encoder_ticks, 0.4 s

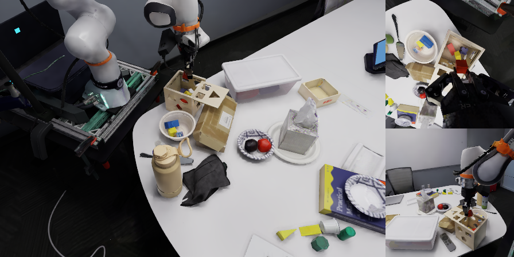R joints 15 -25 11 -166 9 145 -5, 318 147 191, 4 4 -100, -38 93 2, 30. Camera 662 -571 834, -26 56 -79, 91 42 0
2224,1766,2170,160,2156,3702,1985,30

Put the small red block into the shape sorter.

2219,1777,2172,165,2127,3672,2018,0
